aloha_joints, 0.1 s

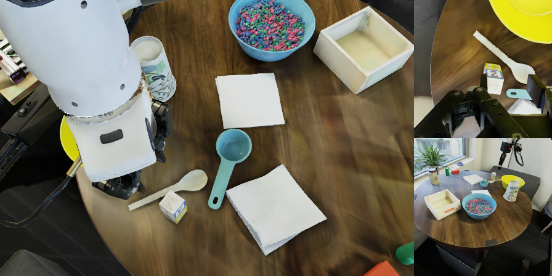R joints -8 29 -16 -77 12 110 -40, 684 -240 119, 9 2 -100, -24 97 0, 51. Camera 881 -328 615, -30 33 -89, 74 67 0
[-0.143, 0.504, -0.284, -1.349, 0.207, 1.922, -0.703, 0.58]

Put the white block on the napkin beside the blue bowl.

[-0.149, 0.630, -0.284, -1.183, 0.220, 1.872, -0.613, 0.59]
